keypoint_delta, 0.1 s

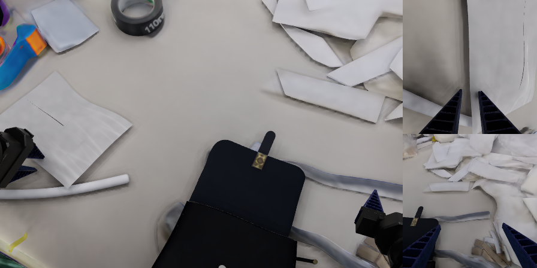R 308 656 161, 23 61 76, 96 2 -30, 103. L -328 856 296, 21 94 27, 57 -34 74, 28. Camera 879, 0 92 39, 100 0 0

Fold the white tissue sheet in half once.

L500500500497501497503498503
